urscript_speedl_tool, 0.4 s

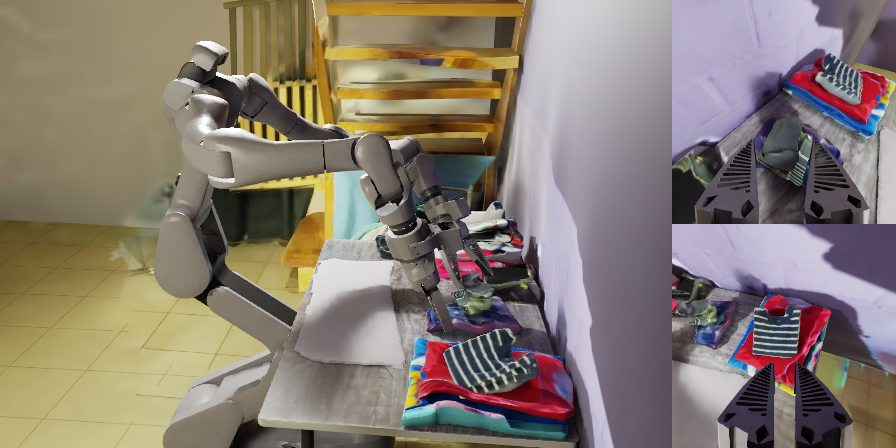R 223 684 1297, 38 91 15, 19 8 -98, 36. L 365 775 1700, 40 74 -55, -84 4 -55, 99. Base. Camera 892, 0 34 94, 100 0 0

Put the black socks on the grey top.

speedl(in_tool([0.000, 0.000, 0.000, 0.00, 0.00, 0.00]), a=5) # right
rq_move(175) # right
speedl(in_tool([0.061, -0.008, -0.105, 0.03, 0.06, -0.04]), a=5) # left
rq_move(43) # left
set_base([0.000, 0.000, 0.000])
